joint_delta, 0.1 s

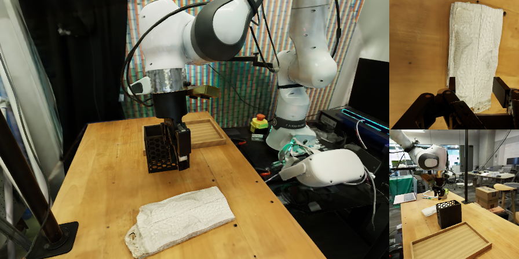R joints 5 7 21 -125 19 134 -4, 488 289 131, -7 28 -96, -27 92 29, 49. Camera 516 678 434, -15 -87 -48, -99 17 0

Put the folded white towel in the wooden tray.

R494490505499512486502499
